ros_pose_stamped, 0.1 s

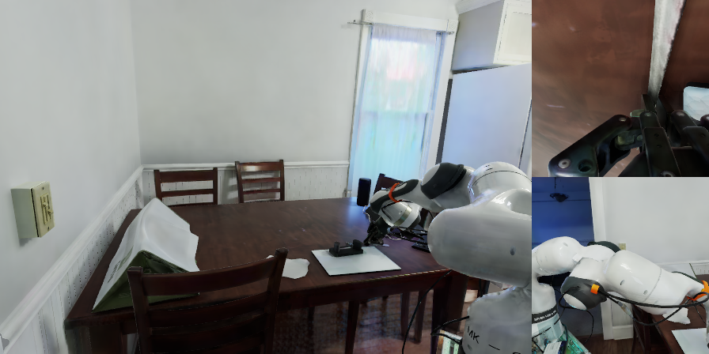R 414 -748 18, 55 -17 -82, -47 75 -47, 9. Camera 90 568 598, 55 -81 -22, -82 -57 2
pose: {position: {x: 0.4143, y: -0.7481, z: 0.0181}, orientation: {x: -0.307, y: 0.903, z: -0.176, w: 0.242}}
gripper: {position: 0.0093}

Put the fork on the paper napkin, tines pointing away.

pose: {position: {x: 0.4158, y: -0.7400, z: 0.0404}, orientation: {x: -0.305, y: 0.905, z: -0.175, w: 0.241}}
gripper: {position: 0.0002}
